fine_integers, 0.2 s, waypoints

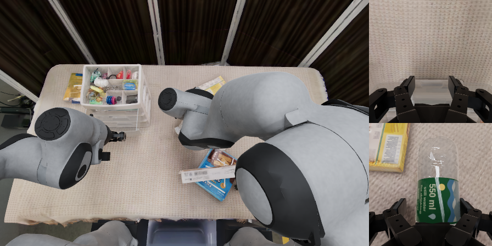R 510 -56 30, 26 -34 -91, -79 -61 0, 78. L 351 263 152, 21 1 -98, -6 100 0, 52. Camera 150 -12 841, 37 2 -93, 5 -100 0
51015,-5612,2996,25964,-12701,5749,7807,35063,26330,15243,-835,29306,69,5224

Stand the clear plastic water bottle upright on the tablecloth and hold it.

50846,-5751,3334,25951,-12695,5806,7800,35044,26334,15245,-833,29303,58,5258
